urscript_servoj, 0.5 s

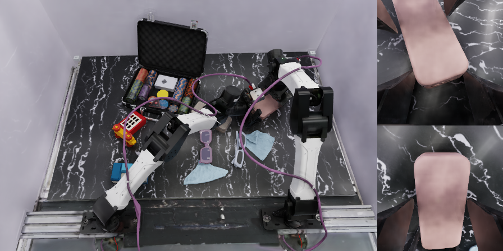R joints 2 131 106 -50 19 52, 481 -321 39, 25 -33 -91, -79 -61 1, 81. L joints -47 155 118 16 26 9, 428 -244 19, 26 -90 -34, -96 -28 0, 70. Camera -180 29 965, 50 1 -86, -2 -100 -2
servoj([0.0316, 2.2832, 1.8457, -0.8807, 0.3359, 0.9008]) # right
rq_move(17) # right
servoj([-0.8204, 2.7130, 2.0608, 0.2739, 0.4473, 0.1614]) # left
rq_move(51) # left

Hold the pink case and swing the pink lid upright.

servoj([0.0183, 2.2342, 1.7597, -0.8055, 0.3056, 0.9146]) # right
rq_move(82) # right
servoj([-0.8199, 2.7130, 2.0608, 0.2736, 0.4490, 0.1644]) # left
rq_move(71) # left
